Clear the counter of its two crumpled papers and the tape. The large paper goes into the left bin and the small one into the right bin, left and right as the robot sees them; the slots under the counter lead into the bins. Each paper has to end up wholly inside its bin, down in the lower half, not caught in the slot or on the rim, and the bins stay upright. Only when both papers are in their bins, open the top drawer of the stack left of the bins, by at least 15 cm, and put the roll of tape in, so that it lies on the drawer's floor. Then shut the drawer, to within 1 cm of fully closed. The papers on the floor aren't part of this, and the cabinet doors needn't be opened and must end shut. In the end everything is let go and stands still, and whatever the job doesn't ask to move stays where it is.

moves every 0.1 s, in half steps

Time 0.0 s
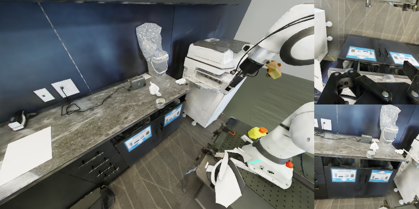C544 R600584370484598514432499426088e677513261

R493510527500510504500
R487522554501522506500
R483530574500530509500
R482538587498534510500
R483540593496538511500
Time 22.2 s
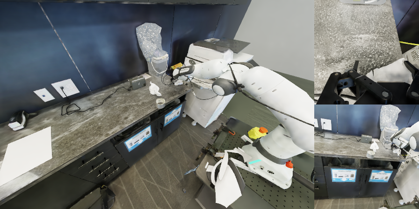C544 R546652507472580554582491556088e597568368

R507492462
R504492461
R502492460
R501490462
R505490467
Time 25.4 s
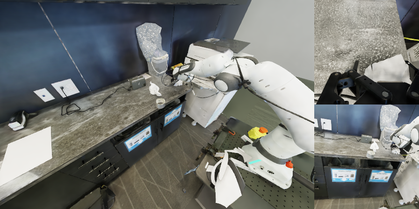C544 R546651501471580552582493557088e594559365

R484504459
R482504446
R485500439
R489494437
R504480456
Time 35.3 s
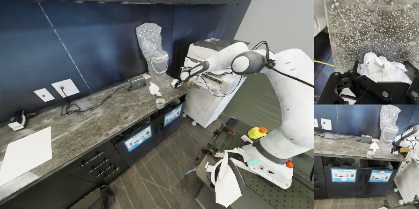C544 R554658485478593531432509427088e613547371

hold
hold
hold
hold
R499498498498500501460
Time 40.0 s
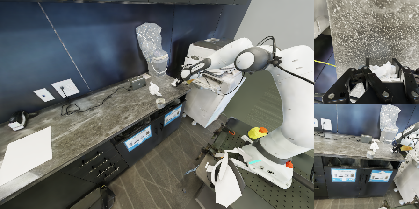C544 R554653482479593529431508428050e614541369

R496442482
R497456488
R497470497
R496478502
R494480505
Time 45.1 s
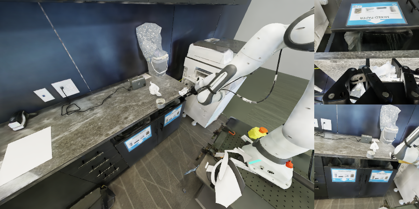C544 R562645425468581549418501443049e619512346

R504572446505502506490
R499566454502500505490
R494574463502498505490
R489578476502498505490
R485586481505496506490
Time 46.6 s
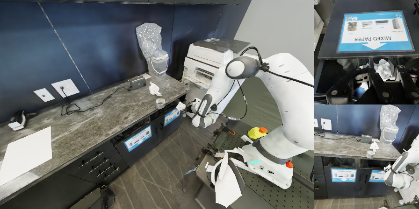C544 R561687420463573557417501445035e606553370

R439534549515494513490
R425522567517494514490
R437514555515494513490
R436512557517494512490
R435510560517494514490
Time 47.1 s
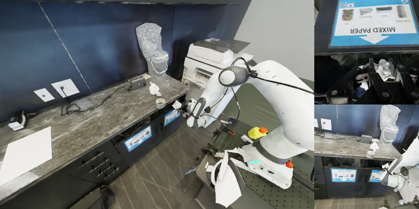C544 R552691430459566563417501445035e603565371

R428508570520492515490
R439506554515494513490
R439508558517494512490
R435508560517494514490
R432506563518494516490
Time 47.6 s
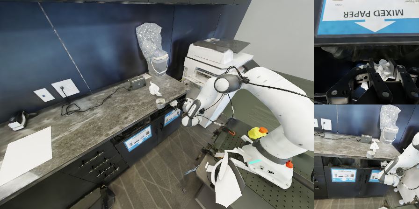C544 R543692442455556569417501444035e602576371

R430510569518494516490
R434514567516496515490
R438516561512496512490
R448514545509496509490
R454512538506494508490
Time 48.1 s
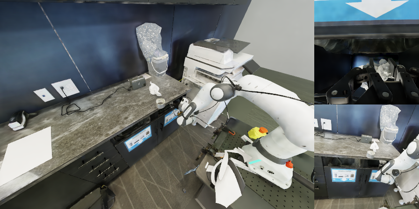C544 R534694452451547574417501445035e600589369

R458510534505494506490
R464510532504494505490
R467508528502494505490
R470508522502494505490
R474508520502496504490e494532487
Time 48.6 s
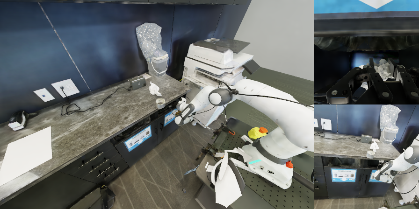C544 R530695457450543575417501444035e600596367

R475510518e494530487
R475508518499496503490
R477508517
R482506515
R489506509
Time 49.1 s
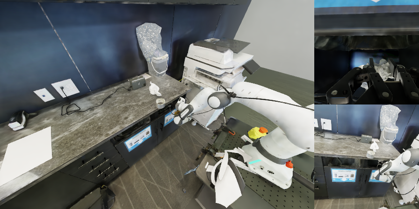C544 R527695459449541576417501444035e599599365

R492506506
R493506503
R492506501
R492506501
R494504501
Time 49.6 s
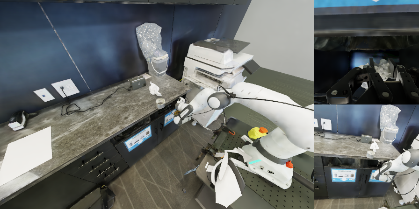C544 R527696460449542575417500444035e599600365

R496502500
hold
hold
hold
hold
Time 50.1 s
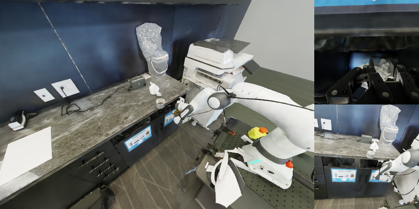C544 R526696460448542574418500443035e599600365

hold
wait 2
R503500501501500502540
R503500501501500502540
R503500501501500502540
R500498500503500501540
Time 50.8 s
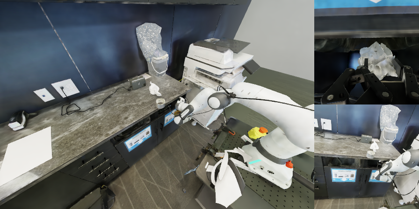C544 R527696460448542574418500442059e600600365

R498496501503500501534
R497496499503500501524
R497496499500500500515
R497498499500500500506
R497498499
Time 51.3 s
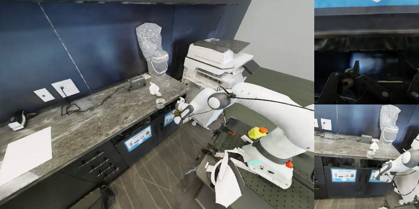C544 R527696460448542574418500442088e600601365

hold
hold
hold
hold
hold
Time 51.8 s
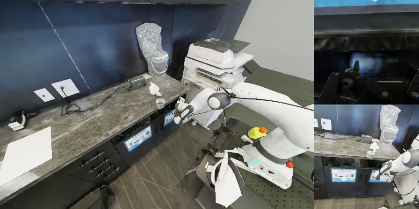C544 R526696460448542574418500442088e600601365

hold
hold
hold
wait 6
R518488477498500496500
R537478455496500495500
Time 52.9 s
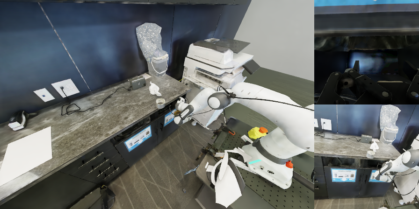C544 R527695459447541574418500442088e600599366

R554472434490500493500
R551476442490500492500
R557472437486502489500
R560466429483502488500
R569464419481502487500
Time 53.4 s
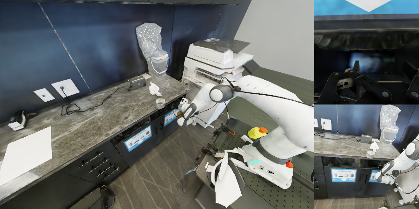C544 R532691449447545572419500441088e599587369

R562470433483502488500
R564468427480504485500
R564466423479504483500
R566462413478504481500
R555466427482504484500
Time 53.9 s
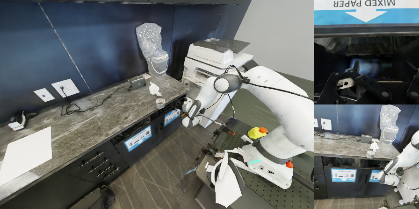C544 R540687437450554568419499441088e600571370

R558448415477504484500
R563430401472504482500
R555396407470504483500e515310451
R544368417468504484500e529286432
R530346436468504488500
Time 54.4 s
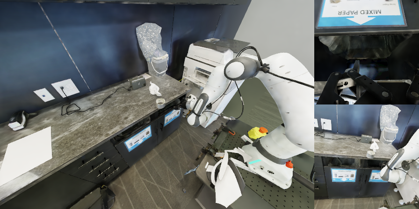C544 R544673425454565560420498441088e602548365

R520336447468506492500
R508336459470504492500
R501340469470502492500
R475360489472492486500
R453378508475482483500
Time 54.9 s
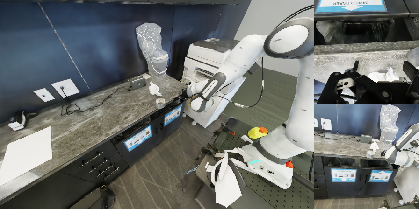C544 R538645420455576547423493437088e611518350

R441414524480476480500
R433446541485474482500
R433474550490474483500
R427492557492482486500
R421498562492490488500
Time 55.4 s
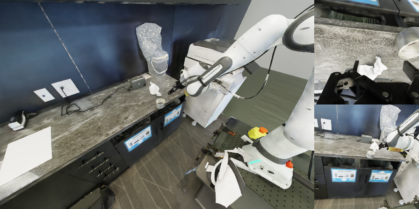C544 R526634425457584534433496426088e614512344

R413500565492496488500
R430504554496500491500
R426504555497514493500
R425502558497528493500
R431502555496532495500
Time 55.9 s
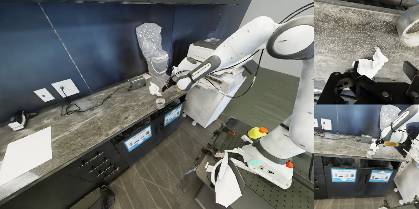C544 R513632433463587533430498428088e605517344

R424498556498538495500
R431498555498540496500
R437498555500540496500
R452502544500530496500
R459502540500526496500
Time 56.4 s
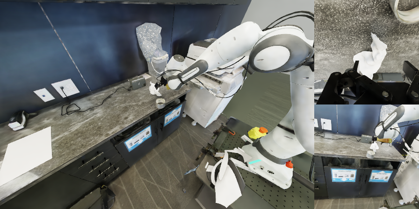C544 R503631439471588538418499442088e593524341

R467502539501524497500
R469500538501524497500
R471500533501522497500
R473500528501520497500
R474500525501518497500
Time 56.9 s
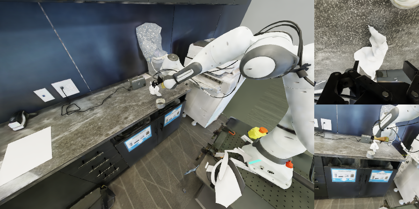C544 R498631443476588541413499451088e589528341

R476500524501516497500
R477500521501516497500
R480500520501514497500
R485500516501512497500
R491500513501510497500
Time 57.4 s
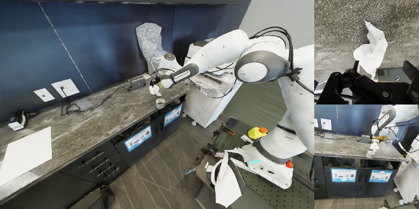C544 R495631445478588542411499455088e586531341

R494500511501508497500
R495500509501508497500
R497500508501508497500
R495502504501506497500
R497502503
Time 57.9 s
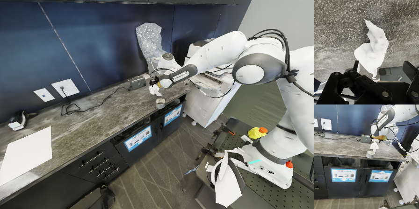C544 R495631445481588543409500458088e585533341

hold
hold
hold
hold
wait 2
R494528507
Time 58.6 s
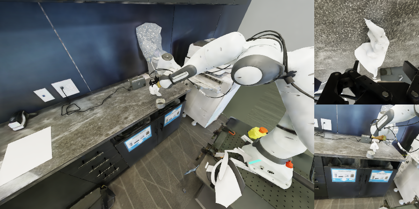C544 R495631446481588543409501458088e584534341

R490556516499502503500
R485580524
R486568526
R481566531
R478556530501500506500
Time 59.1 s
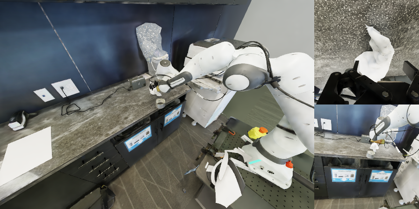C544 R495643448484589543409503459088e581542344

R477550528500500509500
R478544523500500509500
R479538521500500509500
R480532518500500509500
R479526516498500510500
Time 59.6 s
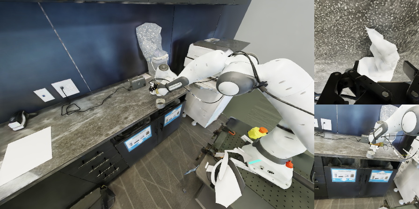C544 R493650451485589543409504460088e580549346

R480522514498500510500
R483520512498500510500
R485520511498500510500
R485520511498500510500
R486516508498500510500
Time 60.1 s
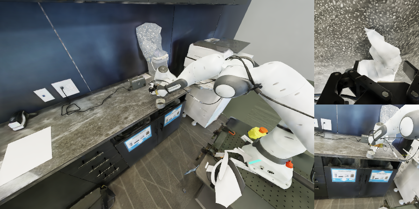C544 R492654453484589544409504459088e579553348

R486512508498500510500
R487506506498500510500
R488504503498500510500
R488502503498500510500
R490502502498500510500
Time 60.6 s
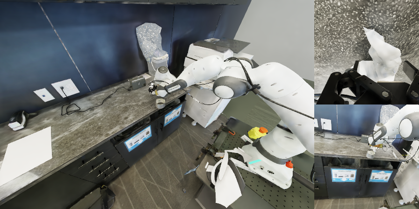C544 R492655453483588544409502460088e579554348

R492502501497500508500
R496502502
hold
hold
hold
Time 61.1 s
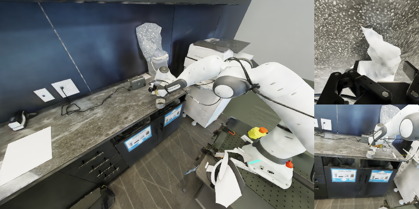C544 R491655454480588543408499460088e580555349

hold
hold
hold
hold
R500500500499500498460
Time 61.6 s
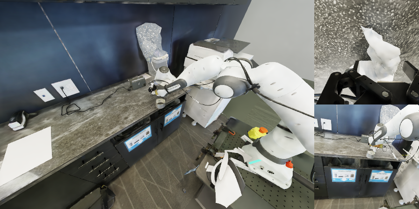C544 R491655454480588543409499459087e580555349

R500500500500502500460
R500500500500502500460
R502502499499502498460
R502502499499502498460
R502502499499502498467
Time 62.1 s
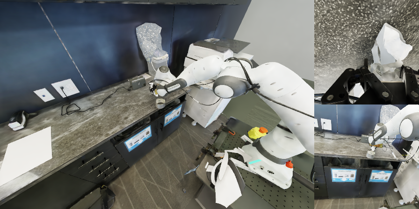C544 R490654454480588543409499459055e580555349

R507508497499502498469
R507510497499502498470
R507510497499502498470
R506510495
R506508495
